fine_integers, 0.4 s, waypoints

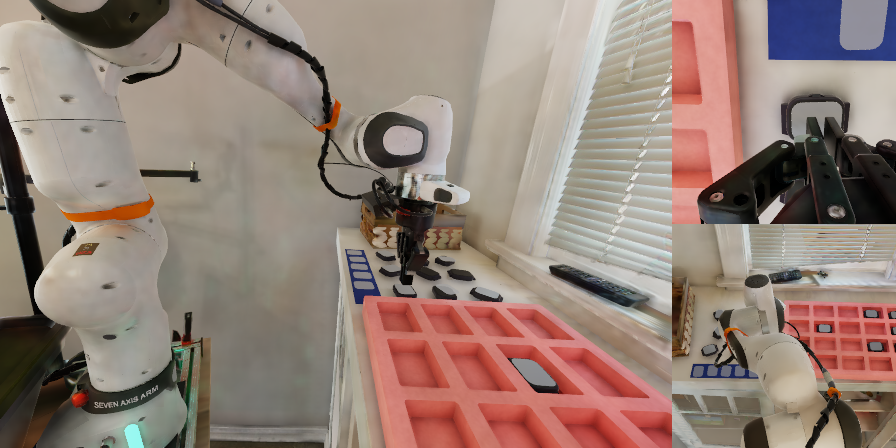R 499 -61 42, 0 0 -100, 34 94 0, 10. Camera 150 -474 286, 39 89 -26, 92 -38 7
49949,-6125,4224,5383,30926,-51,979

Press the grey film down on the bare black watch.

50104,-6299,2283,5376,30927,-55,43
